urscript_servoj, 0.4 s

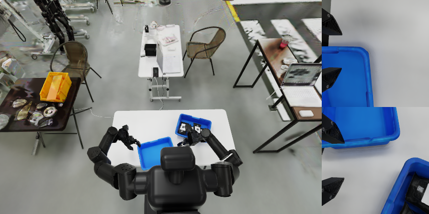R joints -26 -33 36 -86 -108 66 -52, 364 -117 133, 3 29 -96, 12 -95 -29, 65. L joints -44 49 -54 -62 127 69 40, 370 284 129, -10 -30 -95, 23 -93 27, 61. Camera -133 47 1540, 55 1 -84, -3 -100 -2
servoj([-0.4607, -0.5743, 0.6331, -1.5045, -1.8873, 1.1521, -0.9033]) # right
rq_move(94) # right
servoj([-0.7669, 0.8478, -0.9435, -1.0819, 2.2101, 1.1977, 0.7032]) # left
rq_move(104) # left

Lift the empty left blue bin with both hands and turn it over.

servoj([-0.5439, -0.4884, 0.7093, -1.3823, -2.0111, 1.2249, -1.0341]) # right
rq_move(100) # right
servoj([-0.7698, 0.8503, -0.9536, -1.0849, 2.2134, 1.1921, 0.6984]) # left
rq_move(106) # left
